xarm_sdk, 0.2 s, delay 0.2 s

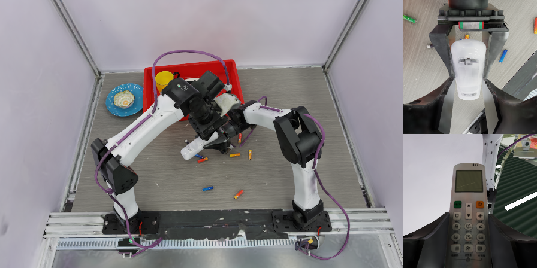R 241 38 176, -50 86 -11, -87 -50 0, 47. L 246 28 232, 19 -32 -93, -86 -51 0, 38. Camera -176 18 947, 50 3 -86, -1 -100 -4
right.set_servo_cartesian([241.4, 37.9, 175.6, -179.2, 83.9, -59.1])
right.set_gripper_position(453)
left.set_servo_cartesian([246.4, 28.4, 232.1, -179.9, -21.8, -59.5])
left.set_gripper_position(366)

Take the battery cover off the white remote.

right.set_servo_cartesian([241.5, 38.0, 175.6, -178.0, 83.9, -57.9])
right.set_gripper_position(348)
left.set_servo_cartesian([251.8, 22.9, 210.0, -179.6, -22.4, -60.1])
left.set_gripper_position(354)
